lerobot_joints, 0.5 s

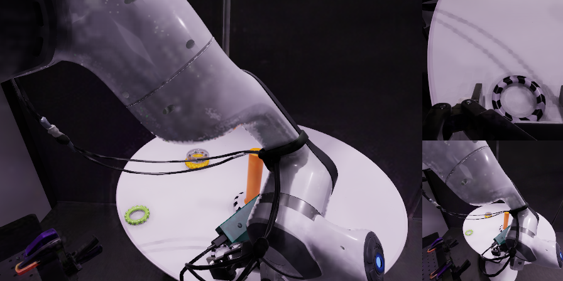R joints -37 47 -3 -99 40 104 26, 479 -212 15, 0 76 -65, 100 0 0, 83. Camera 186 -479 525, 61 63 -48, 72 -70 0
{"j1.pos": -36.9, "j2.pos": 47.1, "j3.pos": -3.3, "j4.pos": -98.6, "j5.pos": 40.0, "j6.pos": 103.6, "j7.pos": 26.1, "grip.pos": 99}

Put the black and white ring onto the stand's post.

{"j1.pos": -36.7, "j2.pos": 44.4, "j3.pos": -3.4, "j4.pos": -99.5, "j5.pos": 39.8, "j6.pos": 102.4, "j7.pos": 27.5, "grip.pos": 53}
